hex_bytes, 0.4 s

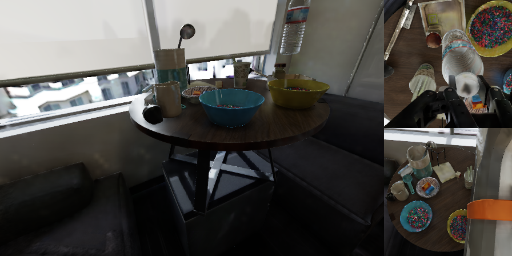R 366 -139 653, -12 99 3, -27 0 -96, 29. Camera 202, -3 47 88, 100 6 0

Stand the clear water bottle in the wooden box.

96F77F949800800800FF4
